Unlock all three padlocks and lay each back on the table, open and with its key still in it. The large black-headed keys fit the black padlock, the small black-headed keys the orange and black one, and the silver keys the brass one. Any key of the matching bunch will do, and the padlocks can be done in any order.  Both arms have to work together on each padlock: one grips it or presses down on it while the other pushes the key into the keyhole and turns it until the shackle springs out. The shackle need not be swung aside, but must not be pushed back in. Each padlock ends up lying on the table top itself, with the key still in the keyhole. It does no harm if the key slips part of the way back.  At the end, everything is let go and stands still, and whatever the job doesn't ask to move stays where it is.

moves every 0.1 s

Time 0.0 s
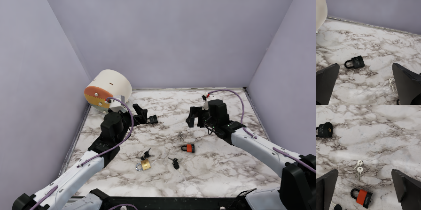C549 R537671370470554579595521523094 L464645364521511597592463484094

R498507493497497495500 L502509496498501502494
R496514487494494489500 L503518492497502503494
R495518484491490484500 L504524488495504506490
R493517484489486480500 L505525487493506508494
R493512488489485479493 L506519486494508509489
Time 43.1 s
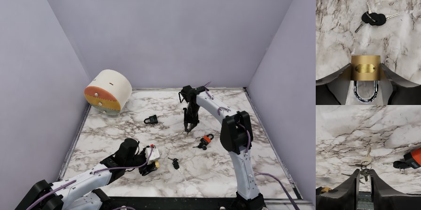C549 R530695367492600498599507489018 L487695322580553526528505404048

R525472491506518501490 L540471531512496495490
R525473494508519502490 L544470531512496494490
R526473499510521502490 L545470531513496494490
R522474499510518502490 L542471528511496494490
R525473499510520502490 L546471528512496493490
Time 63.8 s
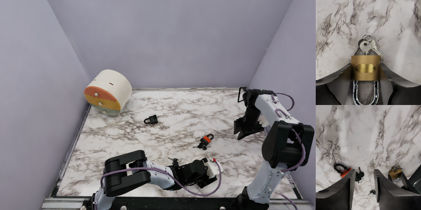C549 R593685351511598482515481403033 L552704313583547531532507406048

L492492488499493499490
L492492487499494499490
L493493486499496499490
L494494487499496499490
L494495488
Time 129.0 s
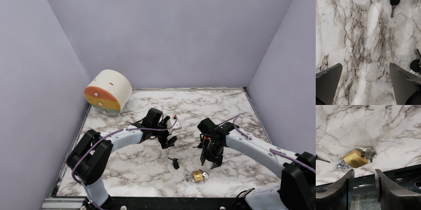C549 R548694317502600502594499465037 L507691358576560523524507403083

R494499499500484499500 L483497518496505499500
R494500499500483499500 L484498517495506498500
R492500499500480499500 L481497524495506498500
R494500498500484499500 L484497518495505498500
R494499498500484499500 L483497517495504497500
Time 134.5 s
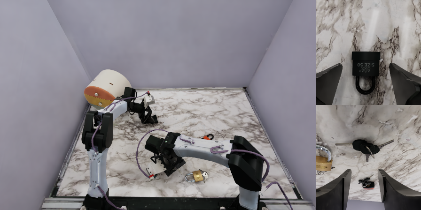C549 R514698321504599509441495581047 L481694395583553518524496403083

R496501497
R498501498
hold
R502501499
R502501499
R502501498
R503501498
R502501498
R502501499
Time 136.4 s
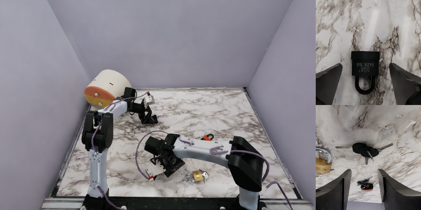C549 R512698321503600509439495579046 L481695395583553518524496403083

R497512502500501502491 L503508500501501499493
R496517503500501503493 L504513500501501499494
R494518504500501503500 L506514502502502498500
R493517505501501503500 L506515502502502498500
R494513504 L506514501
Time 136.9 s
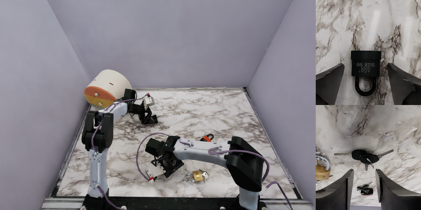C549 R512702320500600510439493579039 L481697395583552519524498403077

R496514503 L506516500
R498515503 L506518499
R499516503 L506520498498502499500
R499517502 L506522497497502499500
R499518502 L505523497497502499500
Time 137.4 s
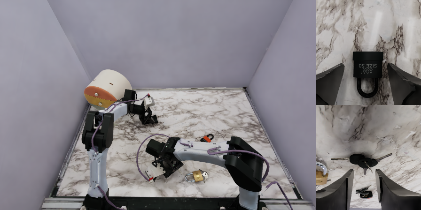C549 R511704321499599510440491579039 L481697396584551521524500403077

R499517502 L505524496496502499500
R500516502 L505524496496502499500
R500513502 L505523496496502499500
R500512501 L505521496496502499500
R501511502 L505520496496502499500
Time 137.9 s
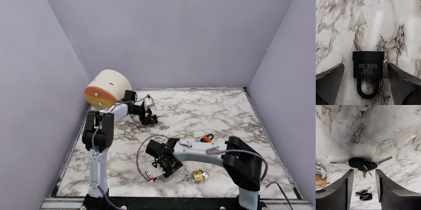C549 R510706321498599511440490579039 L481698396584551521524501403077

R501511501 L505520496496502499500
R502510501 L505520495496502499500
R501506500 L505517495496502499500
L504509496497501499500
L503500498
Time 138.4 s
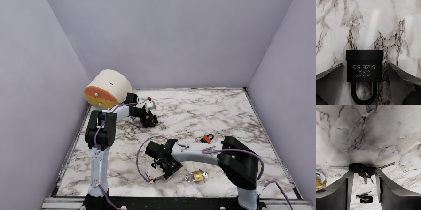C549 R511709321500600510439492579039 L482704395584552518523497403077

L501496500
L501496500
L500497500
L500497501
L499498500
L499498500
L499498501
L499498501
L499498501
L499498501
L500498501
L499498501
L499498501
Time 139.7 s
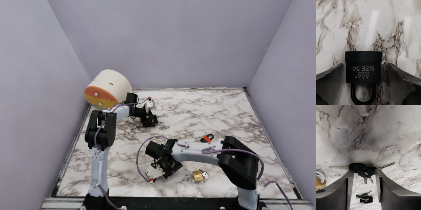C549 R511709321500600510440492579039 L482704395584551517522496403077

L499498501
L500498501
L500498501
hold
R500499501500500501462 L500498501501500500460
R500499501500500500462 L499498501501500500460
R499499501500500501475 L500498501501500500460
R499499500500499500475 L500498500500500500460
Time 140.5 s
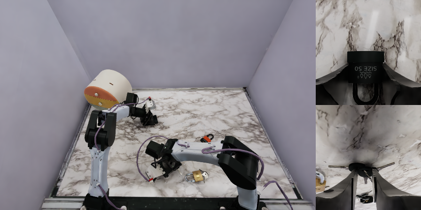C549 R511709321500600510440492580025 L482704395584551517522496403054

R499499500500499500475 L500499500500500500460
L499499500500500500460
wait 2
R499495500 L501494500
R499490500 L500489500
R499475500500504501490 L500490500
R499461500500509502490 L500490500
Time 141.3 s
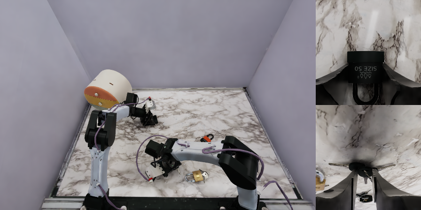C549 R510707322500600510441492580025 L482704394584551517522496403054

R500462500500509502490 L500490500
R503463498499515503490 L500490500
R507467497499521503490 L500490501
R508469498498526504490 L500490501
R508469500499529505490 L500490501
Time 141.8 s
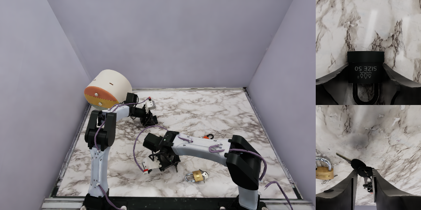C549 R509697322498600510457490590026 L482704394584552516522494403054

R509469503499530506490 L501490503
R510470505499531506490 L501490504503501500490
R512474508499531506490 L501484506504500500490
R513478510499531506490 L501478507504500499490
R515482512499531506490 L501475505504500500490
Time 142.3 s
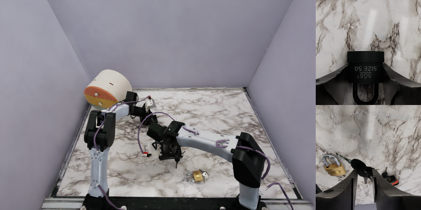C549 R512691326497600509492490599026 L482701394584552516522494403054

R514484513500530507490 L501474504503500500490
R513486514500530507490 L501476502503500502490
R511486515500530508490 L501478501503499504490
R510488515500530508490 L503481498503499506490
R509488516501530508490 L506483496503498507490
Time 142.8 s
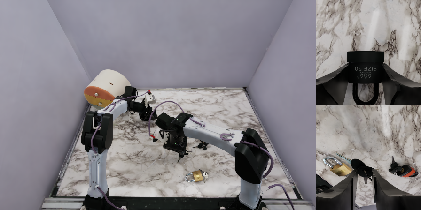C549 R519690332496600508528493596026 L482691394583553519523497403054

R508487517501530509490 L511487493504498507490
R506487518502529509490 L514491492504498507490
R506486520503529510490 L515497490504497507490
R505486521503529510490 L515506488502496507490
R504486521503530510490 L515513487502495507490
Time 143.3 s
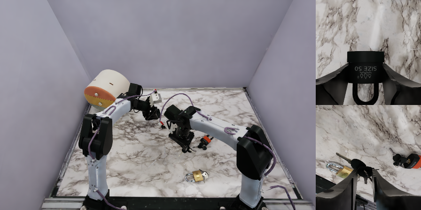C549 R523690337495600508556496582026 L488684390579557521523504403054

R504486521503530510490 L515514490503494506490
R504486522503530510490 L515512492505494506490
R505486522503529510490 L515507495506493505490
R505487522503529510490 L515505497507493504490
R505487523504529510490 L515504497508493503490
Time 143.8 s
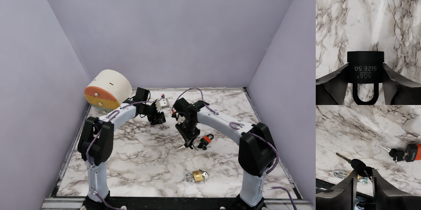C549 R528689344492599510582501558026 L494685384574562524526507404054

R504487523504530510490 L515505497508493503490
R504487523504530510490 L515506497508493503490
R505487524503530510490 L516505498508492502490
R505487524503529510490 L516505498508492502490
R505487525503529510490 L516504498509492501490
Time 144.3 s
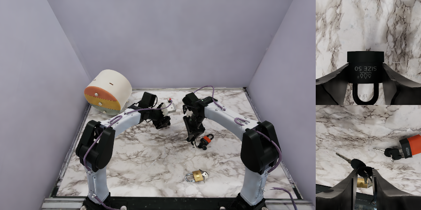C549 R533689352489599512597508522026 L501685378571564531529513405054

R505487525504529510490 L516503499509491501490
R505488525504529510490 L516502499510491500490
R505489525503530510490 L516501499510491499490
R506489526503530510490 L516501500510491499490
R506489526503530510490 L516500500510490498490
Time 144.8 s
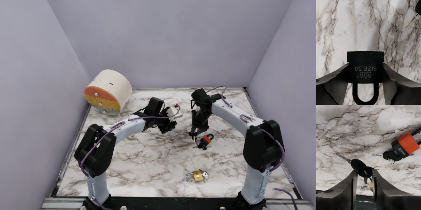C549 R538688359487598516598515487026 L507686372568563537533518408054

R506490526503529510490 L516500501510490498490
R506490527503529510490 L516499500510490497490
R507491527503529510490 L517498501511490496490
R507491527503529510490 L517498501511490496490
R507492528503529510490 L517497501511489495490
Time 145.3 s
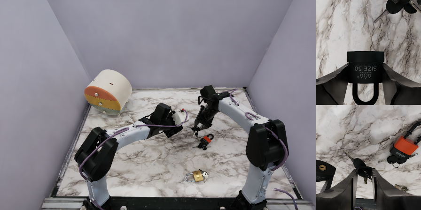C549 R543687367485597520586523455026 L514686367566561544538523410054

R507493528502529510490 L517496501511489495490
R504494522503522508490 L511496505510490495490
R503495521502520507490 L510495506510491494490
R502495520502518507490 L508495507509491494490
R503496519502518507490 L509495505509491494490
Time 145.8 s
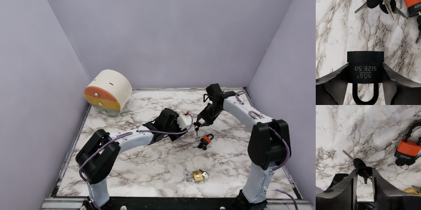C549 R546685373484596524570529434026 L518686365564558550543526414054

R502497517502514505490 L509495505508493495490
R502497517503513505490 L509494505508493495490
R501498516502512504490 L507495506508493495490
R500499516502513505490 L507495505508493495490
R501500516502514505490 L508496504508493494490
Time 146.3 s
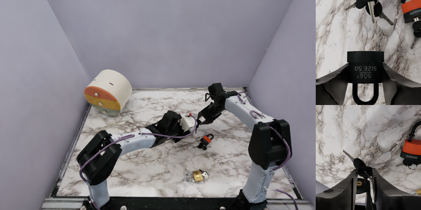C549 R547685376483595526558531425026 L521685363564556553545528415054

R500500515502512504490 L507496504507494495490
R500500513502509503490 L505496506507494495490
R499501510502506502490 L503495508507494495490
R499502508502504501490 L502496510506495495490
R500502508502503501490 L501496509506495496490
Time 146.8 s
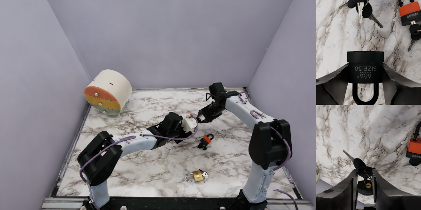C549 R548684378483594528551533421026 L522685362564555554546528416054

R500502507 L501497508506495496490
R500503505 L501497508506495496490
R501503503 L502496508506496496490
R501502502 L504494507505498496490
R501502500 L506492507505499496490
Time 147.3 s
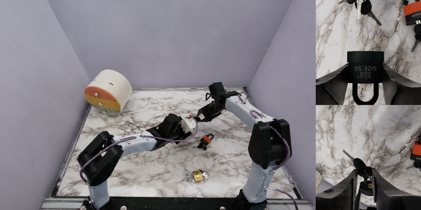C549 R547684380482594531549535421026 L521686363562553557550530419054

R501502499 L505493505504499496490
R500502498 L504497503502500498490
R500501498 L502500501
R500501498 L500503500
R500501498 L500503499
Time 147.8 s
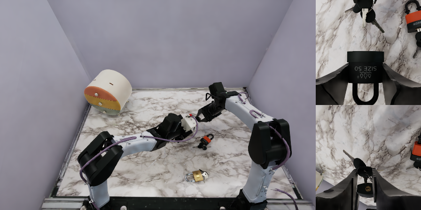C549 R547684380482594531549535421026 L522683364564549560551531420054

R500501498 L500503499
R500501498 L500503499
L500503499
L500503500
L500503500
L500503500
L500503500
L499503500
L499503500
L500503500
L500503500
R494500495501500499490 L500502500
R488500492502501498490
R486499490503501497490
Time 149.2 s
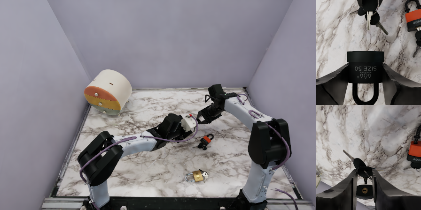C549 R547688377484595527549532419026 L522684364563550559551531420054

R483492493506501497490
R485485498508502498490
R489483501509503498490 L501498501
R491484502509503498490 L501497501
R494487502507502498490 L501497501
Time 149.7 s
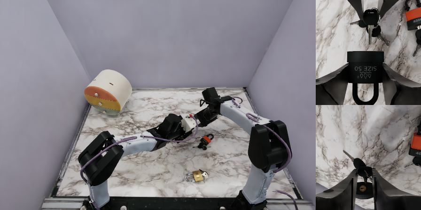C549 R542688374487595530550532420026 L522685364563551559551531420054

R493487502506501499490 L501497501
R494487503506501499490 L501497501
R493487503506500500490 L501498501
R493487502506500500490 L501498501
R494486502505500500490 L501498501
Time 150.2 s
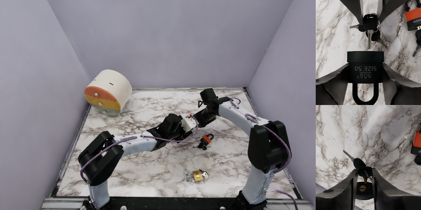C549 R541689374487594530551532420026 L522684364563550559551531420054

R495486503505500500490
R496486503505500500490
R497485503505500500490
R497486503505500500490
R497486503505500500490
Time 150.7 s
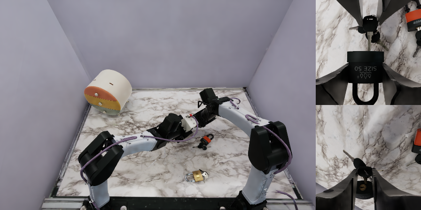C549 R540687374487594532551534421026 L522684364563550559551531420054

R498489503504501500490
R499494504
R500499503
R500500503
R500500502
